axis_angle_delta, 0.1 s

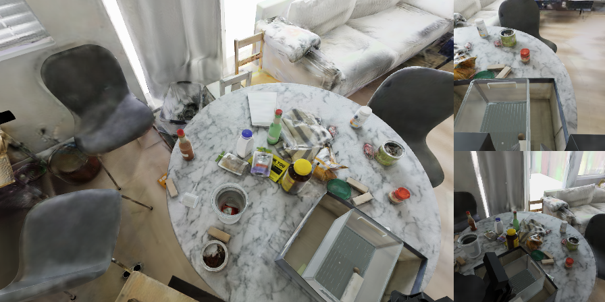R 263 -367 191, 82 -29 -49, -36 -93 -3, 26. Camera 151 4 771, 49 20 -85, 38 -93 -1

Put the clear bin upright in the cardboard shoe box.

position: -0.6 0.7 0.5; rotation: -0.10 0.99 0.12 0.9; gripper: 2.5
